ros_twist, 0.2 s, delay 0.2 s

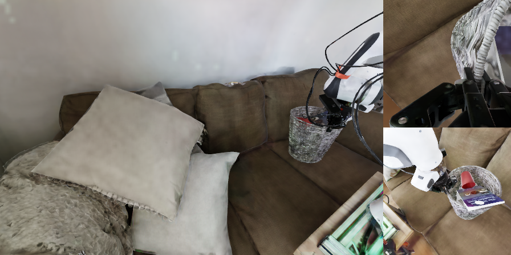R 371 -323 324, 11 -10 -99, 78 -60 15, 11. Camera 69 722 832, 69 -45 -56, -51 -86 6

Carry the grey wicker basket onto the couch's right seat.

twist: {linear: {x: -0.023, y: -0.107, z: -0.079}, angular: {x: 0.01, y: 0.00, z: -0.19}}
gripper: {position: 0.000}
